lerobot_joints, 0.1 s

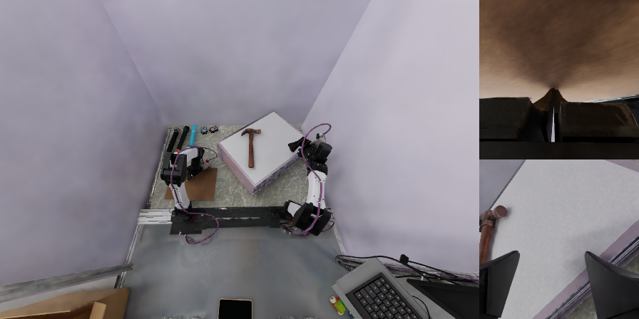R joints -24 62 51 -12 -31 21, 341 -351 252, 93 15 -33, -4 -85 -52, 87. L joints -8 112 67 -64 -13 39, 241 330 18, -27 26 -93, -75 -66 3, 0. Camera -170 18 977, 51 -3 -86, -2 -100 3
{"right_j1.pos": -24.4, "right_j2.pos": 62.2, "right_j3.pos": 51.3, "right_j4.pos": -12.2, "right_j5.pos": -31.2, "right_j6.pos": 20.9, "right_grip.pos": 100, "left_j1.pos": -8.1, "left_j2.pos": 111.5, "left_j3.pos": 66.8, "left_j4.pos": -63.7, "left_j5.pos": -13.2, "left_j6.pos": 38.9, "left_grip.pos": 0}

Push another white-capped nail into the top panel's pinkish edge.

{"right_j1.pos": -24.4, "right_j2.pos": 62.2, "right_j3.pos": 51.3, "right_j4.pos": -12.2, "right_j5.pos": -31.2, "right_j6.pos": 20.9, "right_grip.pos": 100, "left_j1.pos": -8.1, "left_j2.pos": 111.7, "left_j3.pos": 66.2, "left_j4.pos": -63.3, "left_j5.pos": -14.9, "left_j6.pos": 37.8, "left_grip.pos": 0}
